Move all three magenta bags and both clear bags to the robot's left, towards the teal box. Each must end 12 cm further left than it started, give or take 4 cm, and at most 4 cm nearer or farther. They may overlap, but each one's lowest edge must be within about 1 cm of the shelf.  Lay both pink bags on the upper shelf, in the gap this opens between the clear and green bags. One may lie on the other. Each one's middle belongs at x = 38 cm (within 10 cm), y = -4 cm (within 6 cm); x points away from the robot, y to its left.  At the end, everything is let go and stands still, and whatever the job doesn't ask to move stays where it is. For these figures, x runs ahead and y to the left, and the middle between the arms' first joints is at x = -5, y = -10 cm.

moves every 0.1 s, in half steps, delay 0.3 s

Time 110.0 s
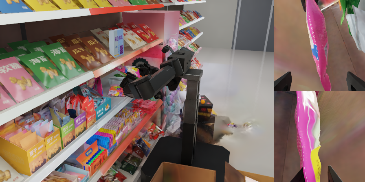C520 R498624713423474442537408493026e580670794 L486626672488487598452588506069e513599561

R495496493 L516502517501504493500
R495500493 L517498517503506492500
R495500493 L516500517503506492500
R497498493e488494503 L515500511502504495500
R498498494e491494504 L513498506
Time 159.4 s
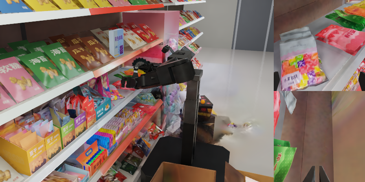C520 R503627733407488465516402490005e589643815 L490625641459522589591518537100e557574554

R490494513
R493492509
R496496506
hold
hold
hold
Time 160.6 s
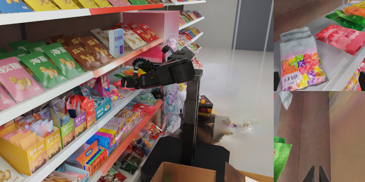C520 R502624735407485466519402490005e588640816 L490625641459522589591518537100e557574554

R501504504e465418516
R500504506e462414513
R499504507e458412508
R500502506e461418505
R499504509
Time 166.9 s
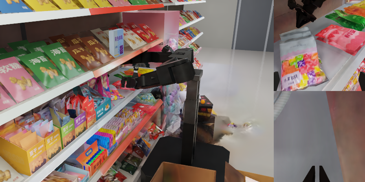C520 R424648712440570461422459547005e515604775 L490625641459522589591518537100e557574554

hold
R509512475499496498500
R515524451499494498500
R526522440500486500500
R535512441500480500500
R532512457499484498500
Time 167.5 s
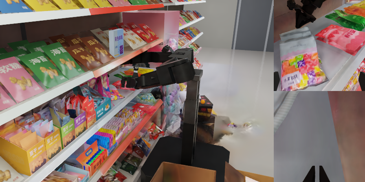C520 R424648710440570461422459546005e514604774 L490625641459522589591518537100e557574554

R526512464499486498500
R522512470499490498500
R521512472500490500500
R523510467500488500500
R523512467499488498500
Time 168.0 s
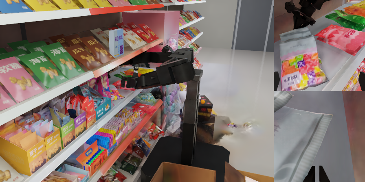C520 R428648700444570455417458538005e513604771 L490625641459522589591518537100e557574554

R522512468499490498500
R522510468502490499500
R524510464502488499500
R526510464500488500500
R523510467500490500500
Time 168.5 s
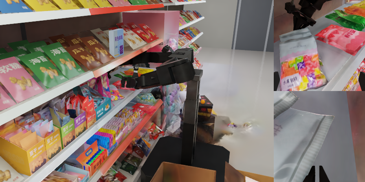C520 R430648698446569453416458535005e513604771 L490625641459522589591518537100e557574554

R519512473499490498500
R515512479499492498500
R511512485
R510512487
R510512487
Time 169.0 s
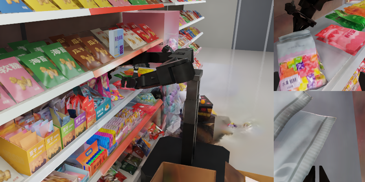C520 R432648694448569450415458531005e513604770 L490625641459522589591518537100e557574554

R508512488
R509510490
R509510490
R508510493
R508510493
R508508493
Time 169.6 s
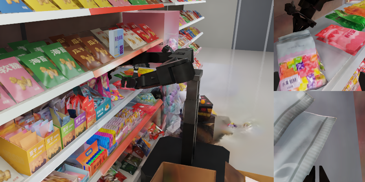C520 R432648693448569450414458530005e513604770 L490625641459522589591518537100e557574554

R502502506501500502500
R497494519500502504500
R495482536497506510500
R493472557496512512500
R504462569496514517500
R511452571497516520500
R534452558497512520500
R546454546497508520500
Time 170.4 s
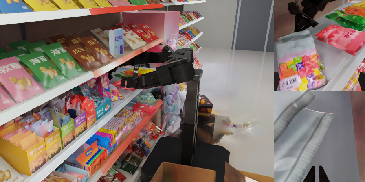C520 R433647696443566450418453532005e515606774 L490625641459522589591518537100e557574554

R559458541498506522500
R562458542501506523500
R542468530501502513500
R543468526501502514500
R546460533504506520500
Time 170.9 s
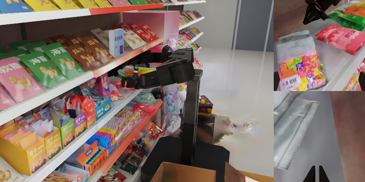C520 R443639706429554456430439538005e524608789 L490625641459522589591518537100e557574554

R545470532501502514500
R544472534503504514500
R548466535506506519500
R543472528503502514500
R544476530503502512519
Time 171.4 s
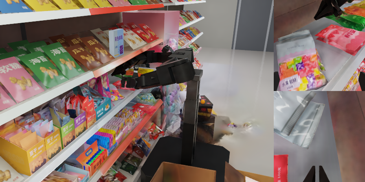C520 R455635709423547457438430536005e532610797 L490625641459522589591518537100e557574554

R550470534506504519519
R543476532505504513511
R546478529504504511521
R552472529507504519520
R545480525505502513512
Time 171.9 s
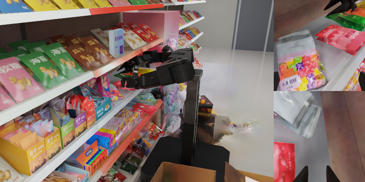C520 R468630712418539459447421532022e538611803 L490625641459522589591518537100e557574554

R545486527506504510521
R545482527508504514520
R548484524507502512511
R536488526506504510521
R528486521504502509520
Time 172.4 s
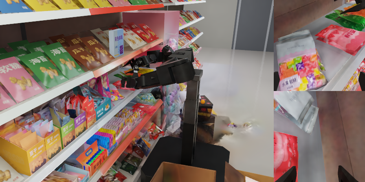C520 R480626714413531461457414527055e544611808 L490625641459522589591518537100e557574554

R524488523504504509512
R517488526504506509500
R513494521501504504500
R507492523501506504520
R506490521502506506520
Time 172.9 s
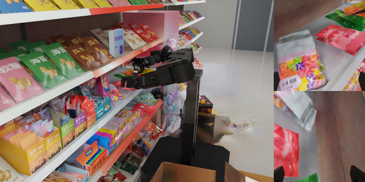C520 R489624715412525461464409522081e549611811 L490625641459522589591518537100e557574554

R508492520502504506511
R509492522502504506500
R505492524504506505500
R499494520501506504500
R495494519501506504500
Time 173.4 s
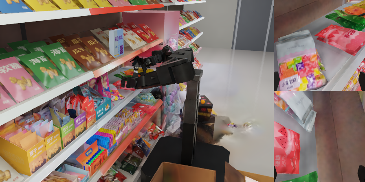C520 R493623716411523460467408521099e551612812 L490625641459522589591518537100e557574554

R493496520501506502500
R493494520501506502500
R493494520501506502500
R493494520501506502500
R493494514
R494494507
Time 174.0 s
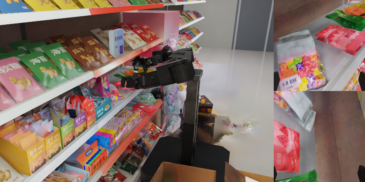C520 R495623716411522460468407520099e552612812 L490625641459522589591518537100e557574554

R494494507
R495496504
R497498503
hold
hold
hold
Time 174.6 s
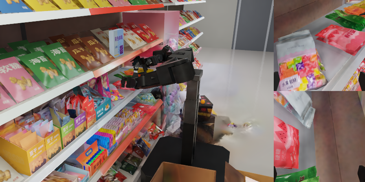C520 R494623718410523462468407520099e554611813 L490625641459522589591518537100e557574554

hold
hold
hold
hold
hold
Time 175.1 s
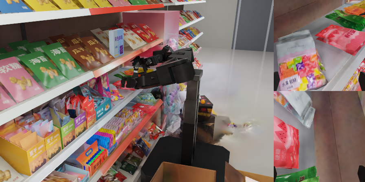C520 R494624718410523462468407520099e554611813 L490625641459522589591518537100e557574554

hold
hold
hold
hold
hold
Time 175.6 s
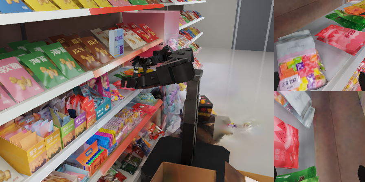C520 R494623718410523462468407520099e554611813 L490625641459522589591518537100e557574554

done
